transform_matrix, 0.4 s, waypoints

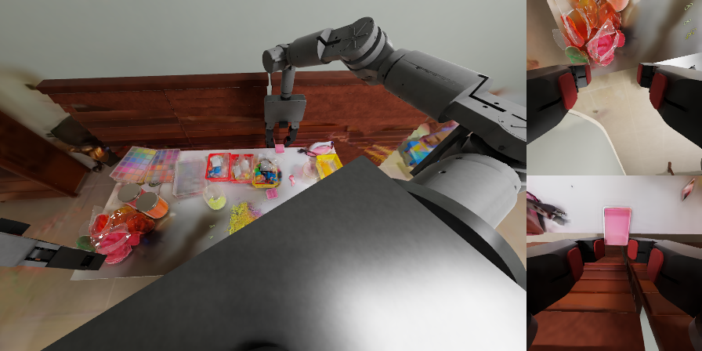R 637 -460 4, 0 0 -100, 50 87 0, 38. L 448 372 216, 0 2 -100, -71 -70 -1, 106. Base. Head -32 58. Camera 131 -31 726, 45 -28 -85, -53 -85 0
right matrix: -0.866 0.501 0.003 0.637 0.501 0.866 0.002 -0.460 -0.002 0.003 -1.000 0.004; gripper: 0.038
left matrix: 0.703 -0.711 -0.005 0.448 -0.711 -0.703 0.016 0.372 -0.015 -0.008 -1.000 0.216; gripper: 0.106
base: 0.000 0.000 0.000
head: -0.557 1.011

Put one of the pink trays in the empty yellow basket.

right matrix: -0.866 0.501 -0.005 0.636 0.501 0.866 0.007 -0.459 0.007 0.003 -1.000 0.006; gripper: 0.018
left matrix: 0.702 -0.712 -0.005 0.448 -0.712 -0.702 0.011 0.373 -0.012 -0.004 -1.000 0.216
head: -0.555 1.008
